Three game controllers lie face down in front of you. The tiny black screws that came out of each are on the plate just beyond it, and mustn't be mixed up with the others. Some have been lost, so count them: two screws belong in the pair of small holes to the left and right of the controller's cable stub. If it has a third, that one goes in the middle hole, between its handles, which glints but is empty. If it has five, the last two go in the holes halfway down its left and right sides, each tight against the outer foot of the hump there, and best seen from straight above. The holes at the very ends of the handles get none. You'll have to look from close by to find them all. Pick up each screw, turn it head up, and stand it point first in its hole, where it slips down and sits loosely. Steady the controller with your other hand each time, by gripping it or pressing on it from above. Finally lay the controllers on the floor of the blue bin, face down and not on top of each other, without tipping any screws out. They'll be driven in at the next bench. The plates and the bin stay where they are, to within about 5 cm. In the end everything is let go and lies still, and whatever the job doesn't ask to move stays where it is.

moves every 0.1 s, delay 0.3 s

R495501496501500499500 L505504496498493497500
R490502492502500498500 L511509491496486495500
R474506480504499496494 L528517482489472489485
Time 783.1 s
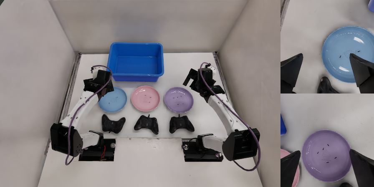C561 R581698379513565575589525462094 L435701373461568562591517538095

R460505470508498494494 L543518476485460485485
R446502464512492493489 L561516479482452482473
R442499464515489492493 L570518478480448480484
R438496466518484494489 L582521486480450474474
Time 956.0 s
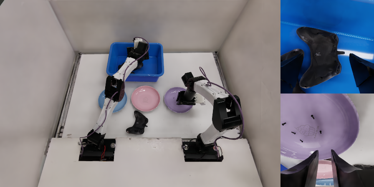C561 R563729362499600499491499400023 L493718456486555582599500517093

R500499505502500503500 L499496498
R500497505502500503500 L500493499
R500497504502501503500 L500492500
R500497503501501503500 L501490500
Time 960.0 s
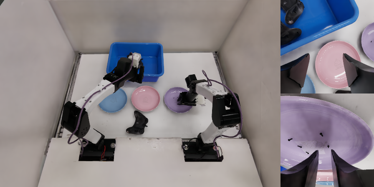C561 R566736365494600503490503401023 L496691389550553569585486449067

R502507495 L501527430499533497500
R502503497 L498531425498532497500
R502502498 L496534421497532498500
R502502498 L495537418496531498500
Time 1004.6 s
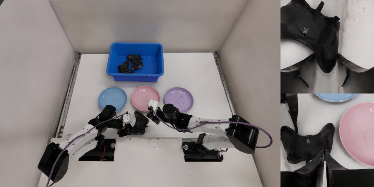C561 R508717336417541538541498591002 L487733319588548499511479403046

R495507488499499503500
R494498492500500504500
R492490495501500506500
R493488495500500506500
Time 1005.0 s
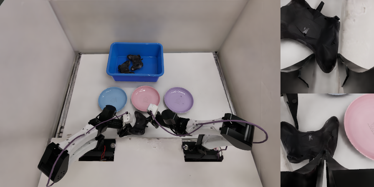C561 R508724333419541541544499590002 L487733319588548499511479403046

R494488495500499506500
R494489494500499505500
R495489494500499505500
R495489495500500505500
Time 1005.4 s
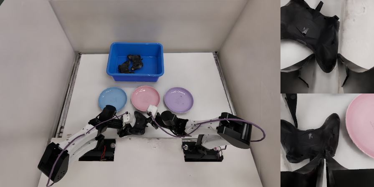C561 R508725332419541541545499589002 L487733319588548499511479403046

R496488498501500505500
R496487501501501505500
R497488502502501504500
R498491502501500503500
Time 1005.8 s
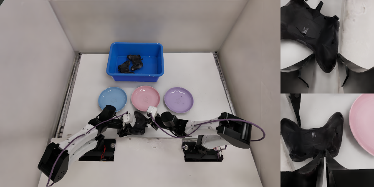C561 R507725331418541540544500590002 L487733319588548499510479403046

R498496502
R499498501
hold
hold
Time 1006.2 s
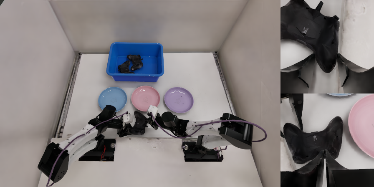C561 R507723331417538541544501590002 L487733319588548499510479403046

hold
R498501501501500501500
R498501502
R497503501501500502500
R498507501501500501500
R499511499
R501514498
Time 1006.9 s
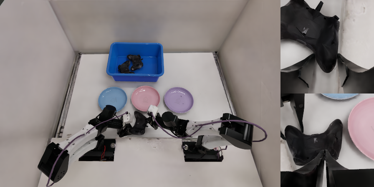C561 R506721331416536541544501590002 L487733319588548499510479403046

R503517496499500497500
R504520494499500496500
R504517495499500496500
R503514495499500497500
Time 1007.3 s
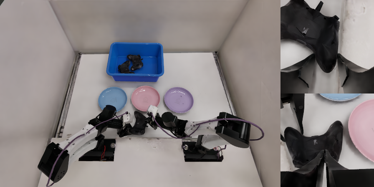C561 R505722331416534541544501590002 L487733319588548499510479403046

R503510498
R502508498
R503509498
R503510498499501497500
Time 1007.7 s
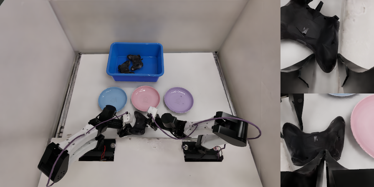C561 R505725331416535541544501590002 L487733319588548499510479403046

R503509498499501497500
R502505498
R501502499
hold
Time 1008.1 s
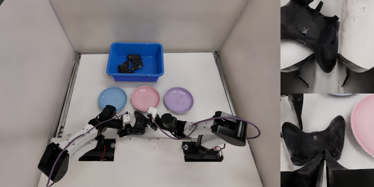C561 R506726330416536541544501590002 L487733319588548499510479403046

hold
hold
R501501499
R502501499
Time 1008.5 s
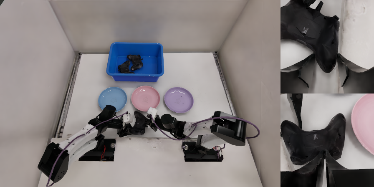C561 R506727330417537541545501589002 L487733319588548499510479403046

R502501499
R502501499
hold
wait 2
R500499500500499500514
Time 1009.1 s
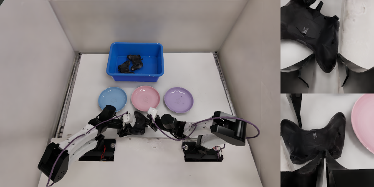C561 R506727330417537541545501589002 L487733319588548499510479403046

R500499500500499500506
hold
L500500501500500500507
R499498500
R499498500
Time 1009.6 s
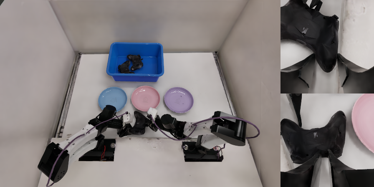C561 R506728330417538541545501590010 L487733319588548499510479403045

hold
R499494500
R499489499
R499481498500500499500
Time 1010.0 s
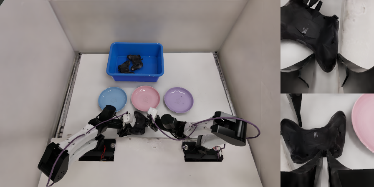C561 R507727330417538541545501590007 L487733319588548499510479403045

R499475496499501499500
R508482498496502491500
R519492500492503484500
R543507510485508472500
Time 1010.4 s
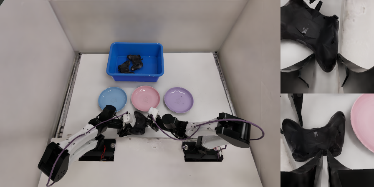C561 R508725329417538541545501590007 L487733319588548499510479403045

R563518516479511462500
R580521526473515456508
R590520526468515452508
R591519527465515454509
